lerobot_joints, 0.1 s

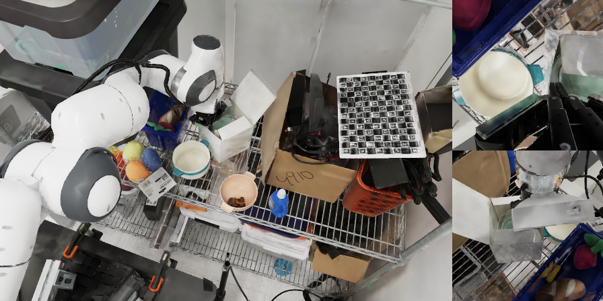R joints 3 63 -15 -57 16 117 112, 772 -68 126, -2 3 -100, 83 -55 -3, 4. Camera 158 -366 1038, 51 20 -84, 37 -93 1
{"j1.pos": 3.3, "j2.pos": 63.2, "j3.pos": -15.4, "j4.pos": -56.8, "j5.pos": 16.2, "j6.pos": 116.7, "j7.pos": 112.3, "grip.pos": 4}

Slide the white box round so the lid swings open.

{"j1.pos": 3.8, "j2.pos": 63.9, "j3.pos": -16.2, "j4.pos": -55.8, "j5.pos": 15.8, "j6.pos": 117.2, "j7.pos": 113.7, "grip.pos": 0}
